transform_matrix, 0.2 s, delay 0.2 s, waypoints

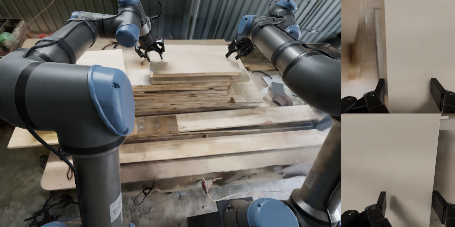R 744 -418 318, 17 34 -93, 8 -94 -33, 62. L 737 2 311, 17 -33 -93, -4 -94 33, 62. Camera 25 43 849, 55 -13 -82, -10 -99 9
right matrix: 0.983 0.083 0.166 0.744 0.023 -0.940 0.340 -0.418 0.184 -0.330 -0.926 0.318; gripper: 0.062
left matrix: 0.985 -0.042 0.166 0.737 0.016 -0.943 -0.332 0.002 0.170 0.329 -0.929 0.311; gripper: 0.062

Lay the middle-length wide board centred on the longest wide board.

right matrix: 0.984 0.060 0.170 0.746 -0.003 -0.939 0.344 -0.437 0.180 -0.339 -0.923 0.311
left matrix: 0.985 -0.080 0.156 0.736 -0.022 -0.939 -0.344 -0.030 0.174 0.335 -0.926 0.309
